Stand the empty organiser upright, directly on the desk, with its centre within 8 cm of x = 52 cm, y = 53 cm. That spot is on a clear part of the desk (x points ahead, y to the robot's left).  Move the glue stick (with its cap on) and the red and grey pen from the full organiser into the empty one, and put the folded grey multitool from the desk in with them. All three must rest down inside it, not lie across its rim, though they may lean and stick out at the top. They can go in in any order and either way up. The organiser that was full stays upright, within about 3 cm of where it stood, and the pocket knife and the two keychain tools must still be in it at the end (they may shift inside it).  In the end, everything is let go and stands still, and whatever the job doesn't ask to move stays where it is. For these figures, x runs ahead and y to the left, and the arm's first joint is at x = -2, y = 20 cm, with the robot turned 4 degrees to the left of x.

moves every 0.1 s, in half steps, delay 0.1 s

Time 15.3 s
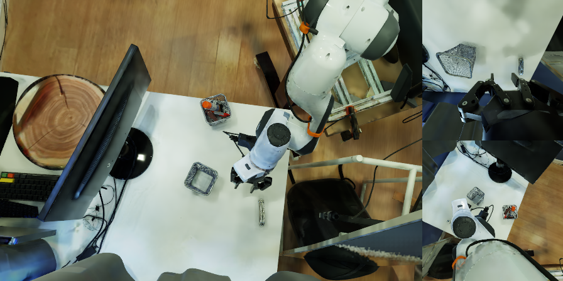C580 R524850266480590461596512476052e571713354

R555542465490470495500
R534538473492478495500
R528538476493480493500
R524536476493482493500
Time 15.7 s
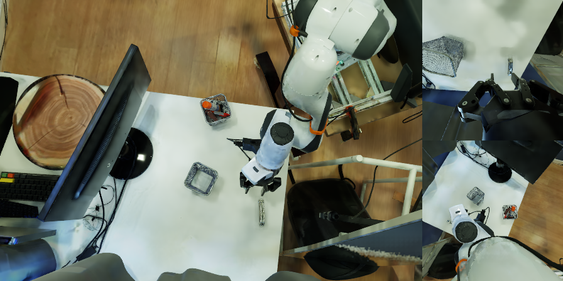C580 R533855264488589456599508488052e566715355

R524534472493482493500
R520532468493484493500
R516530469494486494500
R506524469494488494500
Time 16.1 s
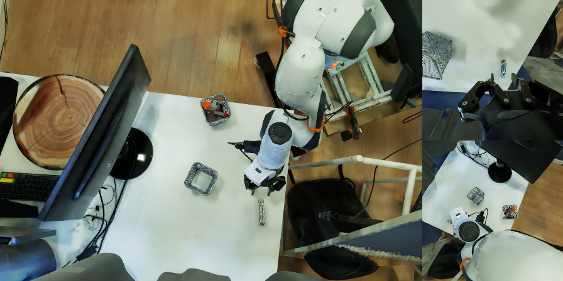C580 R538858263495589454600504497052e561718356

R502522470496490496500
R500520470496492496500
R500522472496492496500
R502522472496492494500
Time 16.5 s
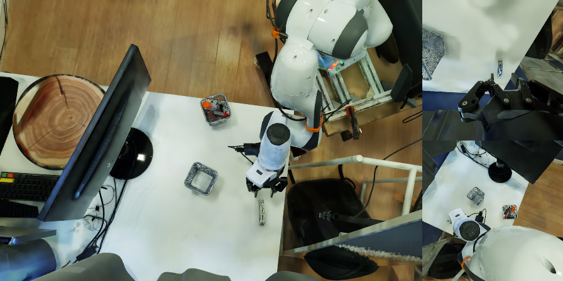C580 R541859261499588453600502501052e557720357

R500522474496492494500
R492520477498494496500
R488516479
R486514479
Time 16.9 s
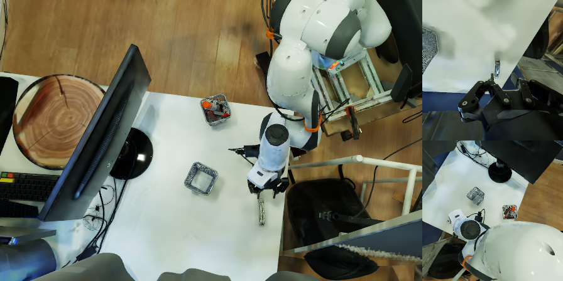C580 R542861261502588452600500504052e555722357

R486512481
R486512481
R487512483
R489512485
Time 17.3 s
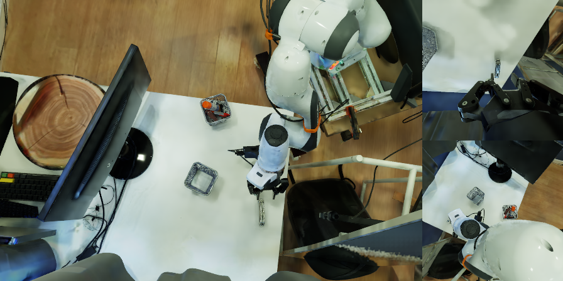C580 R542861259502588452600500505052e554723357

R491510491
R496506494
hold
hold
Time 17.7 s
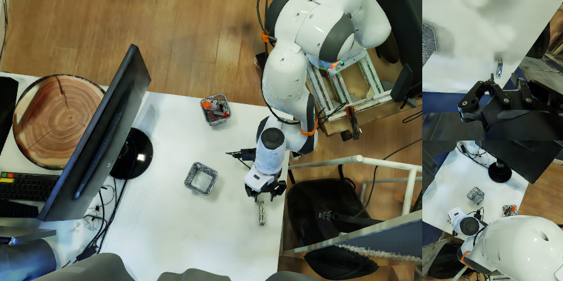C580 R540863258503588452600500505052e552725356

R502496504
R502496504
R500498504
R500498504
R500498504
R500498504
R500498504
R500498504
R500498504
R500498504
R500498504
R500498504
R500498504
R500498504
R500510502
R498524500
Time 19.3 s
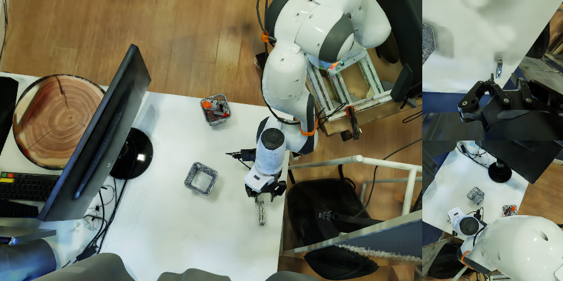C580 R541862258503588452600500505052e552725356

R497548492
R499570484
R502582474
R501586462494500500500
